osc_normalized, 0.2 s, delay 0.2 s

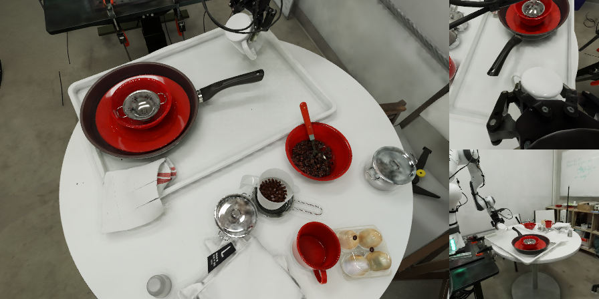R 408 220 110, 22 -52 -83, -94 -35 -4, 83. Camera 1028 -34 688, -43 15 -89, 31 95 1

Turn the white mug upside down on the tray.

[0.006, 0.003, -0.038, -0.248, -0.076, 0.031, 0.02]
